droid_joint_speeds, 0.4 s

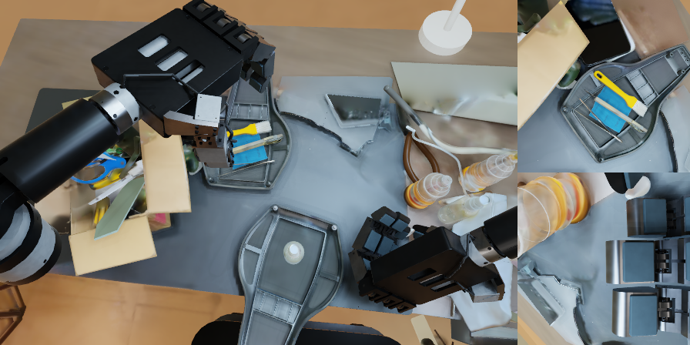R joints 151 -69 -145 -22 93 90 -160, 490 -162 15, 84 -4 -54, 12 -96 25, 0, tips -113 -75 122, -89 -85 113, -54 -87 103, -34 -106 99. L joints -145 -50 -6 79 -159 28 -82, 589 140 195, -19 15 -97, 98 9 -17, 114, tips -113 44 143, -159 172 128, -135 195 128, -108 213 121. Camera 387 39 613, 31 10 -95, 8 -99 -8

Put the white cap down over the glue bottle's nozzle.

[0.01, 0.05, 0.01, -0.16, 0.00, 0.03, 0.13, 1.00, 0.000, 0.000, 0.000, 0.000, 0.000, 0.000, 0.000, 0.000, 0.000, 0.000, 0.000, 0.000, 0.00, 0.00, 0.00, 0.00, 0.00, 0.00, 0.00, 0.00, 0.000, 0.000, 0.000, 0.000, 0.000, 0.000, 0.000, 0.000, 0.000, 0.000, 0.000, 0.000]
